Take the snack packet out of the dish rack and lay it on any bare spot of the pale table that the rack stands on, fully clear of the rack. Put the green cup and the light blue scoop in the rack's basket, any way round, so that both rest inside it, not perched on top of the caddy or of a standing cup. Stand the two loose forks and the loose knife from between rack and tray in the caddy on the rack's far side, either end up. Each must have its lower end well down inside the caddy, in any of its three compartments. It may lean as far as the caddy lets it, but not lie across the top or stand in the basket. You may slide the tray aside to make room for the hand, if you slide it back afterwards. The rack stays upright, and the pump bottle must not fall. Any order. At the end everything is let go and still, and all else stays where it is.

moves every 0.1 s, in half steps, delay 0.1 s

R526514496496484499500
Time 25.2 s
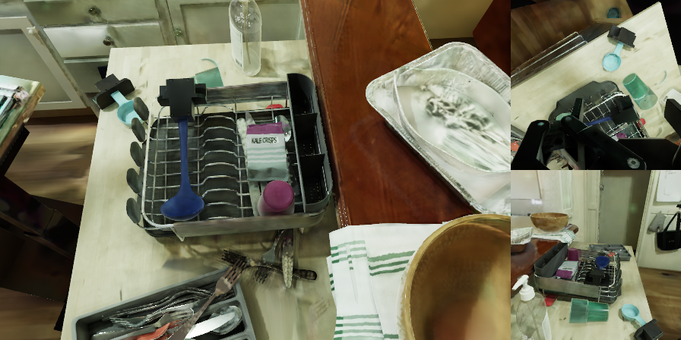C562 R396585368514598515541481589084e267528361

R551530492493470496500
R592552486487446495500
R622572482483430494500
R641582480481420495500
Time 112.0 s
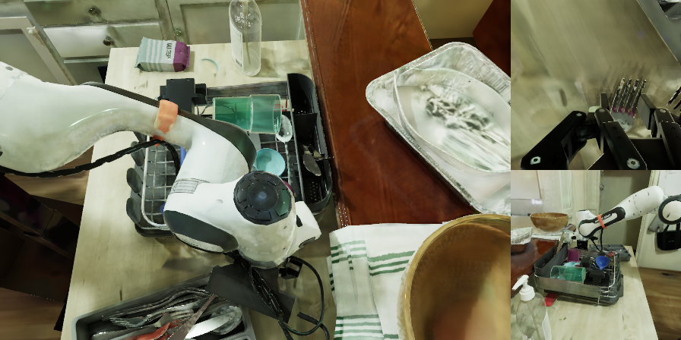C562 R504688291502600497407503536031e390590326

R494498499500500502473
R494498500500500502473
R494498500500500502473
R494498500
R494498500
R496498501
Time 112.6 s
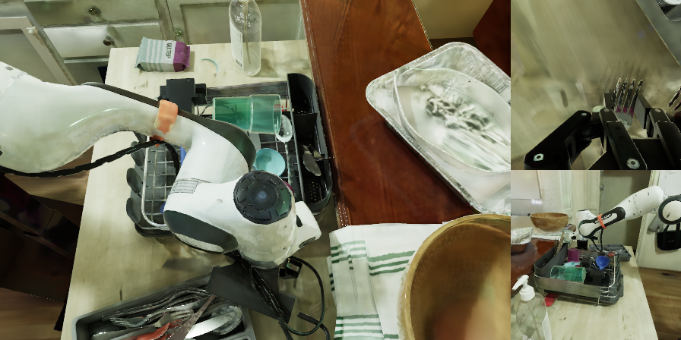C562 R504688291502600497407503536027e390590326

R495498503
R495498503
R495498503
R495498503
R498498501
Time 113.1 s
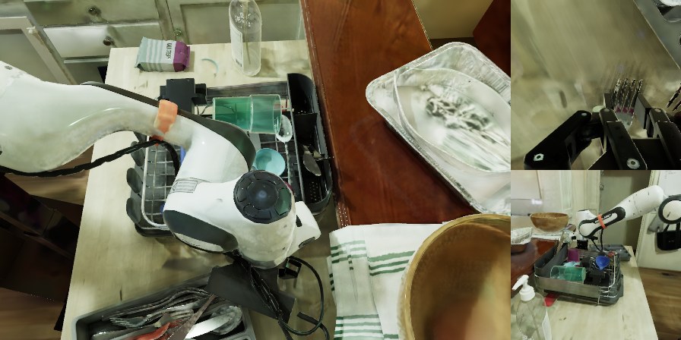C562 R503688291502600496407503536027e390589326

hold
hold
hold
R502480500491500504490
R502462500481500510490
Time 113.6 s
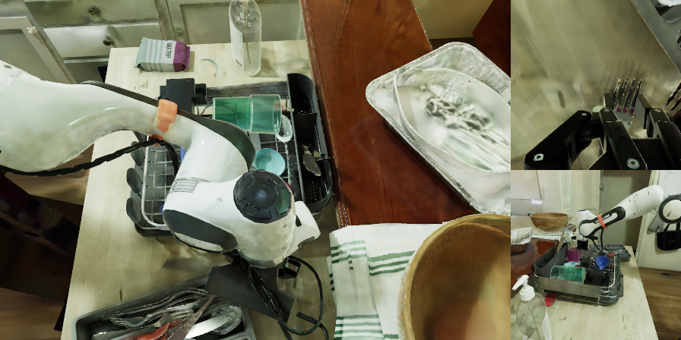C562 R503688291502600496407503536027e390589326

R496448491472500513490
R493438478466500514490
R490438465464500513490
R489440456466502514490
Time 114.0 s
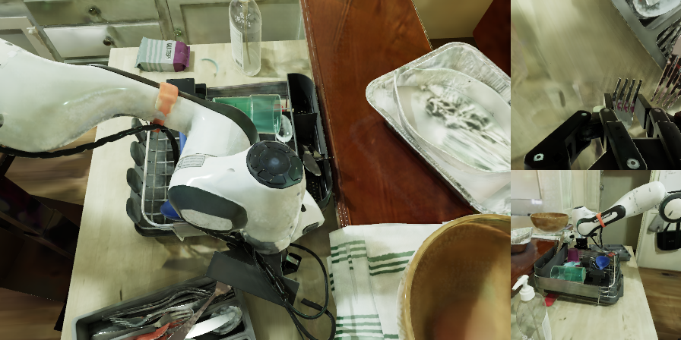C562 R501681289495598483407501536027e391586330

R488440451466500514490
R489440452466500512490
R492438459465498510490
R494434467465496510490
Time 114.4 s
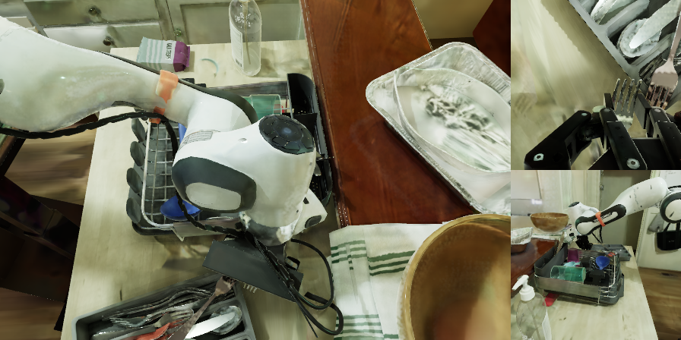C562 R498673282487593467407500536027e392585333

R494430474465496510490
R493430480465496510490
R490430481465496508490
R488432481465496508490
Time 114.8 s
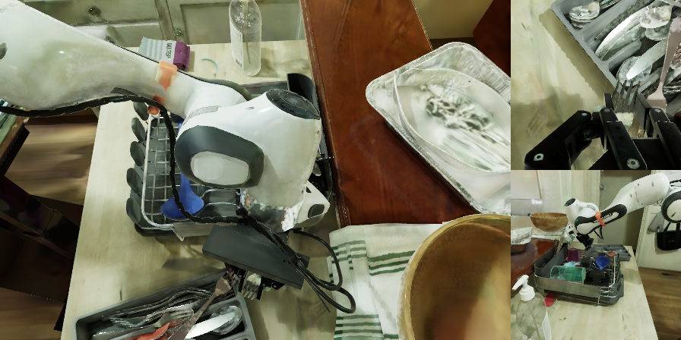C562 R497664277484586452406502534026e392583336

R488424482469492507490
R489416487472488505490
R490382489472476503490
R494352492471466499490
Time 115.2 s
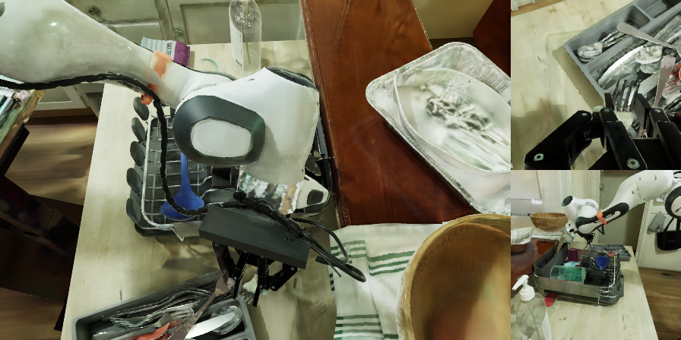C562 R495651272483575436405504530026e391575341

R495332505474458497490
R491322520476456498490
R496334557480456499490
R505348588484456500490
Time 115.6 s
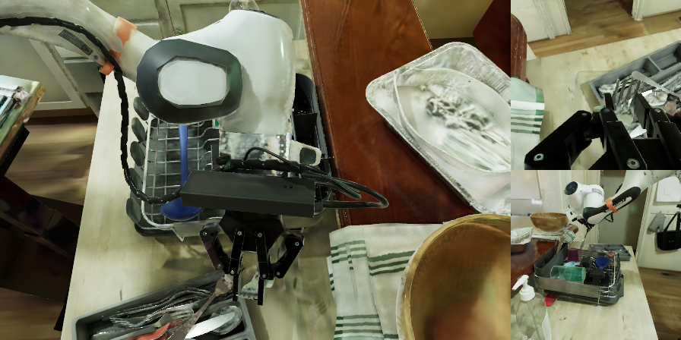C562 R497625269497562422401509511026e384557347

R518374624488458499490
R529394646490458498490
R537424662493460496490
R543448672493462496490
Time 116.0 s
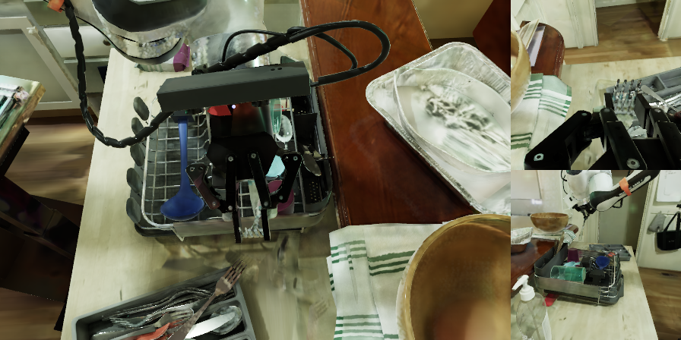C562 R499604286513556418401511492026e374542354

R546470677495464495490
R551482680496466493490
R556488677498468493490
R561490676498470491490
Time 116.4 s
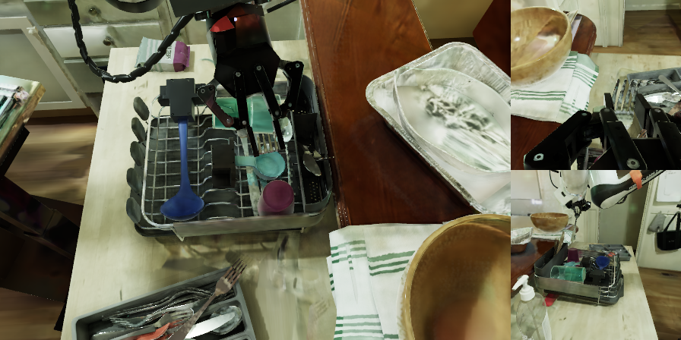C562 R504599312528553420404512474026e369537361

R586504656500472492490
R613516640502476492490
R630530599504482493490
R639544568503486495490
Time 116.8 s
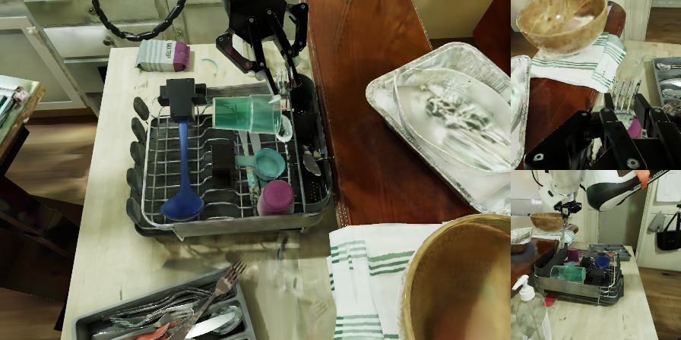C562 R512599336539553424408514463026e370540367

R611542541504490499490
R585530524504492499490
R558516515504494499490
R544504515504496499490
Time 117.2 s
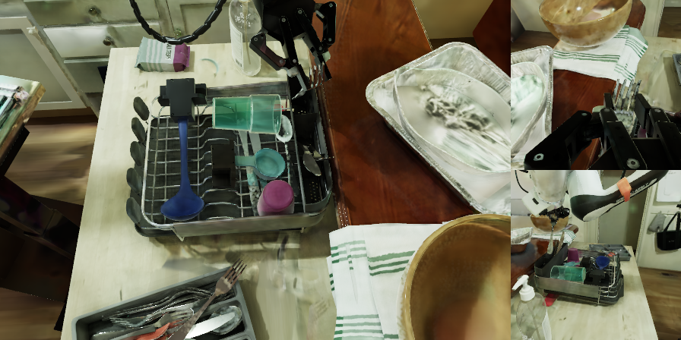C562 R523604341542551425410515460026e378550369

R535502517506496501490
R530504518506496501490
R527502515
R522492512
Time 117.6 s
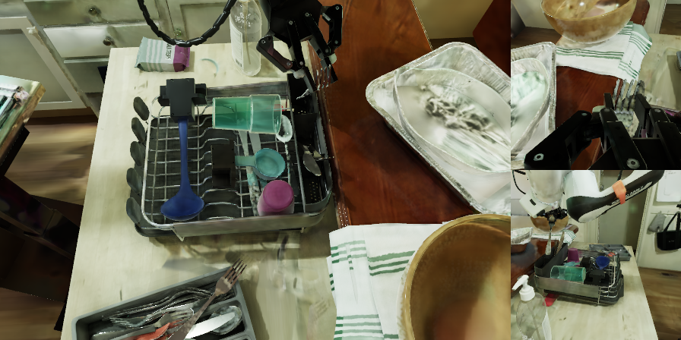C562 R525606341542553426410515459026e380552369

R516482508
R511478507
R503482503
R498490501
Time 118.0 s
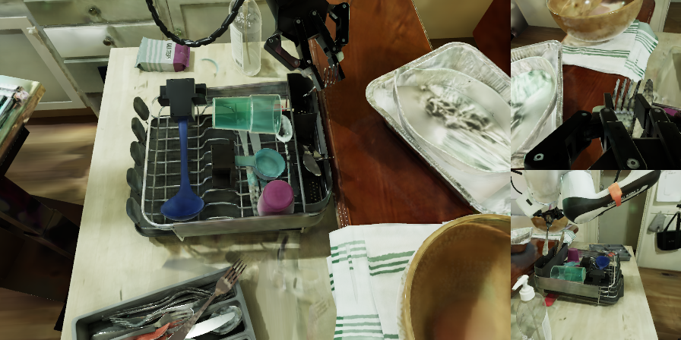C562 R528606343544553427411516458026e382556369

R494498499
R494502499
R494502499
R494502499
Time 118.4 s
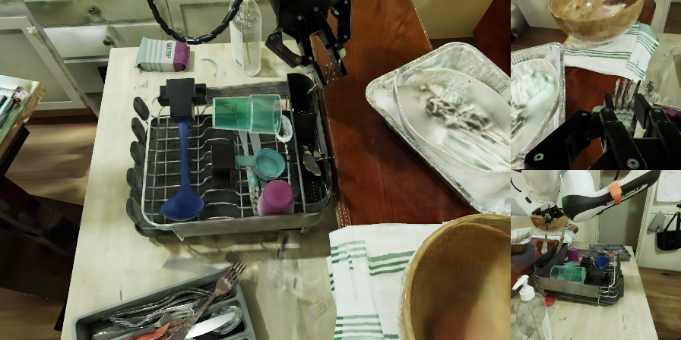C562 R528605343544553427411516458026e382556369

R496502499
R496502499
R496502499
R496502501
R496500501
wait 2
R498498500
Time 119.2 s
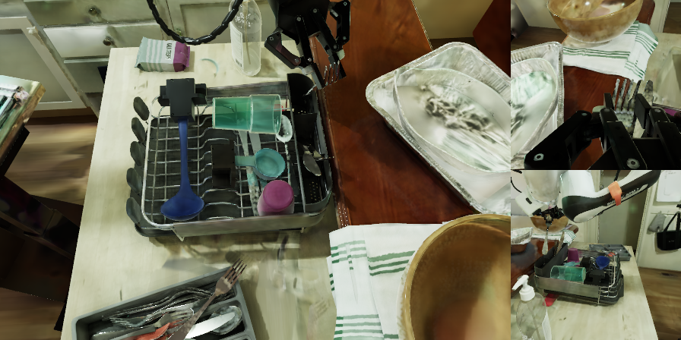C562 R528605343543553427410516458026e382556369

R498496500
R503514505
R508530508
R509554513
R510572517
R510582519
R513584522
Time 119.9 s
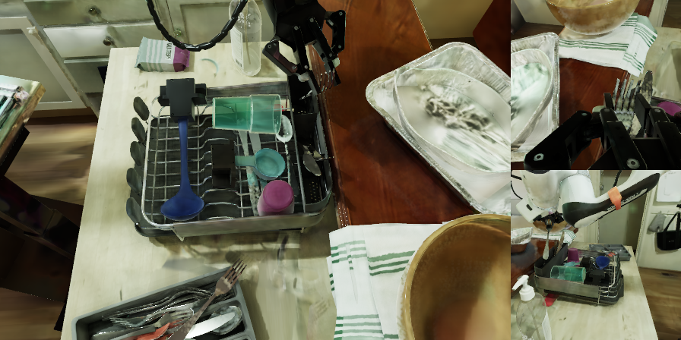C562 R527612344542555428410515459026e383557369

R515574522500498494490
R515564522500496494490
R515556522500496494490
R515552522500498494490
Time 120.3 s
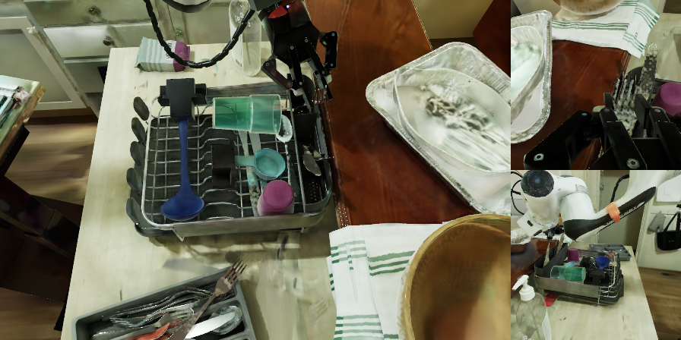C562 R526624347541556428410515460026e384561370

R515550522500498494490
R515552522501498494490
R518538517500496494490
R518522511500496494490
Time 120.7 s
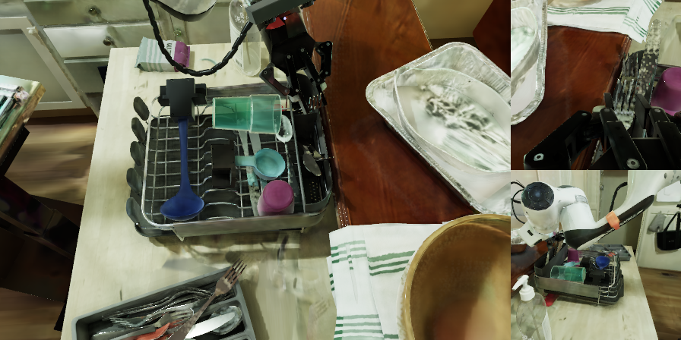C562 R526630349541557429410515460026e385563371

R517510506498498493490
R517504504498498493490
R517502504498498493519
R517502504498498493519
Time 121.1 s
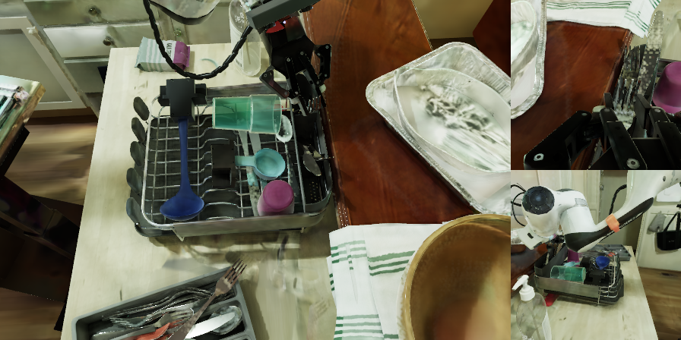C562 R526633350541558430410516460026e385564372

R516502502497498495519
R514500502495498495512
R513500499
R509498498
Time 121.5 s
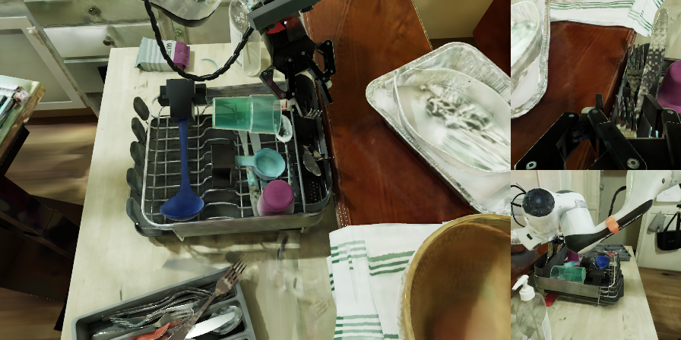C562 R527633351543557430410517459045e386565372

R504498499
hold
hold
hold
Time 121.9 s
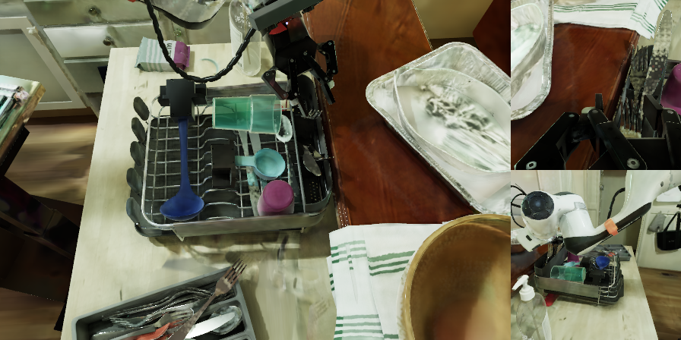C562 R528633351544555429411518459045e386566372

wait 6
R488482515
R475462533
R435438543514510502500
R396420546528522503500
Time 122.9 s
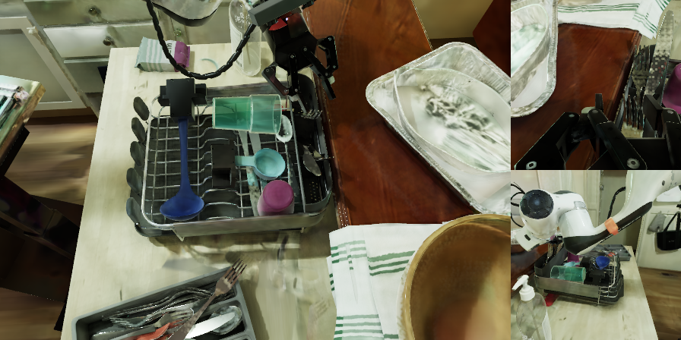C562 R528631353545555430411519458045e385564373

R352422531546534505506
R322430519560540509506
R305440510567544511508
R296450506571544512500
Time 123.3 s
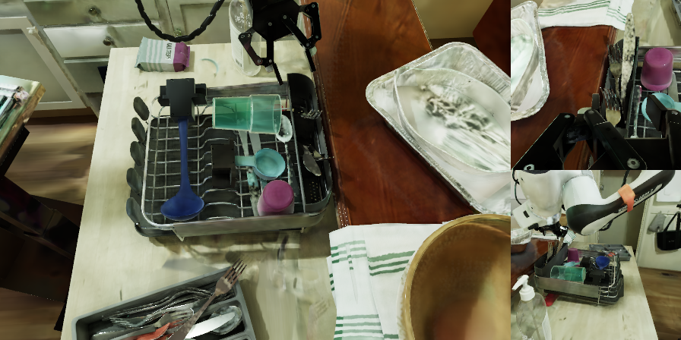C562 R518621358538565434407526473051e379552373

R294454508572544510506
R293456509570544509500
R315462513562538507506
R336466514552532507500
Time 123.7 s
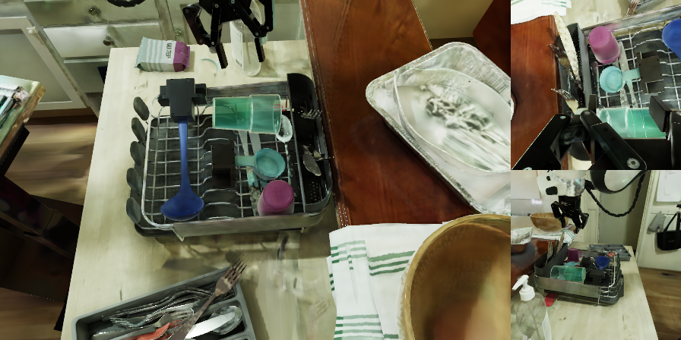C562 R492612358521587455404527508058e362532364

R383482516536520505500
R422494515521510505500
R450504516514504503500
R469510517510502502500
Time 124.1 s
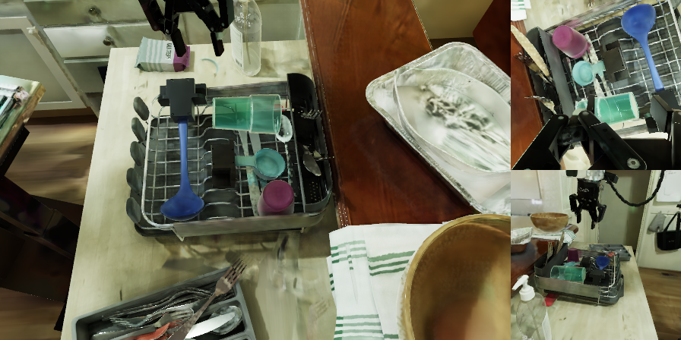C562 R478607357516593467405524522060e350523359

R480508515508500502500
R484504514508500502500
R487498511508500502500
R490494506
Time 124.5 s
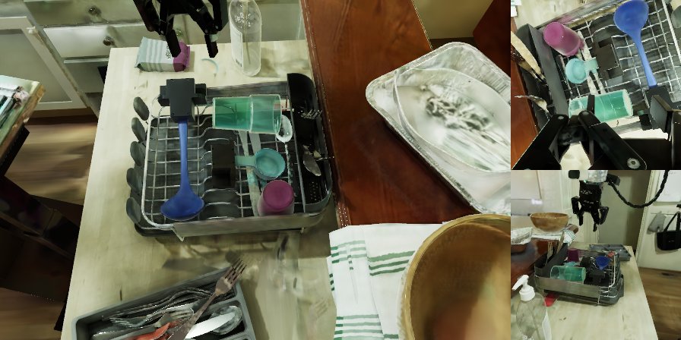C562 R475609359515594469405522523060e349523358

R494494500
hold
hold
hold
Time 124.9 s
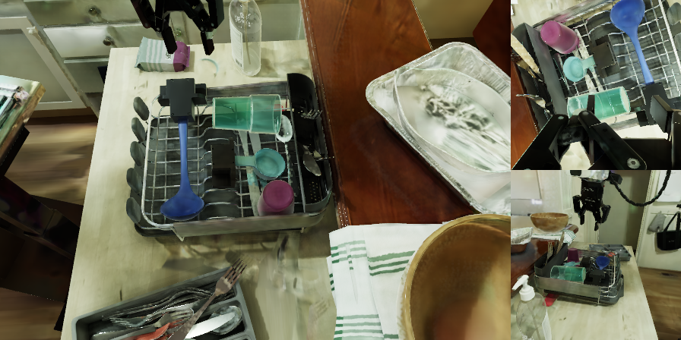C562 R474608359514595471406522525060e348522358

R504504501
R504502501
R504502501
R504502501
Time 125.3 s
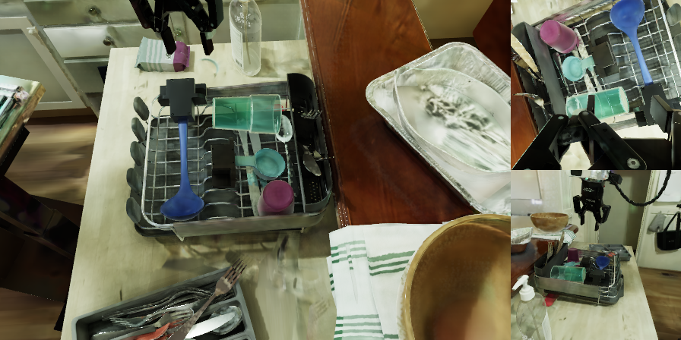C562 R473608359514595471405521524060e348522357

R504502501
R504502501
R504502501
R504502501
R504502501
R504502501
R504500501
R504498501
R504498501
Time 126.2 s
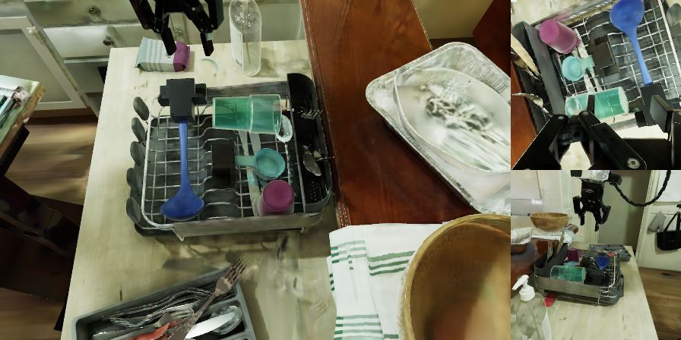C562 R474609359514595471405521524060e348522358

R504498501
R504498501
hold
hold
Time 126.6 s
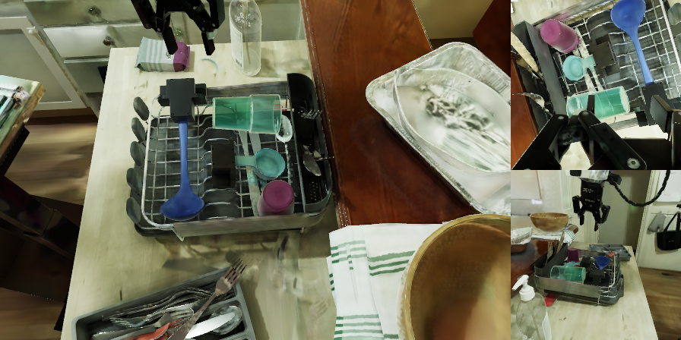C562 R474609360514595471405522524060e348522358

done
